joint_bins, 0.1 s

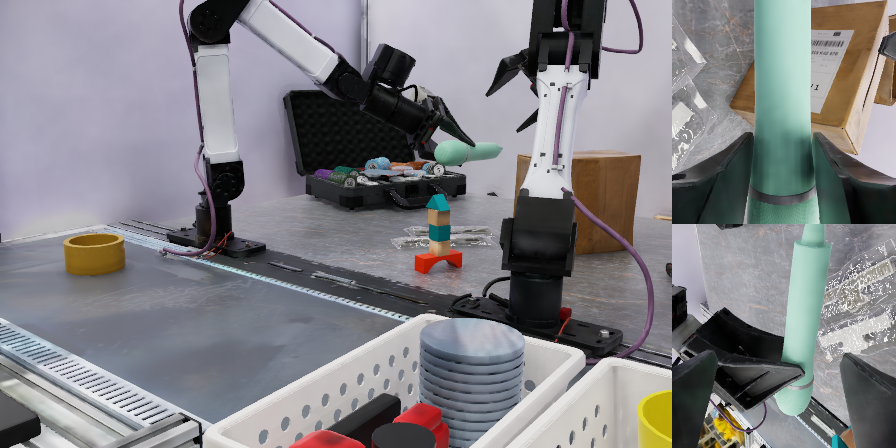R joints 20 126 133 -66 -36 32, 420 -30 238, 19 70 -69, 6 -71 -70, 81. L joints -35 86 49 11 3 -68, 341 19 164, 70 -56 -45, 11 -53 84, 38. Camera -809 -694 339, 73 64 -23, 66 -75 0

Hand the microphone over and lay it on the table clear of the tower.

129 129 127 130 129 129 242 128 128 128 127 127 128 0
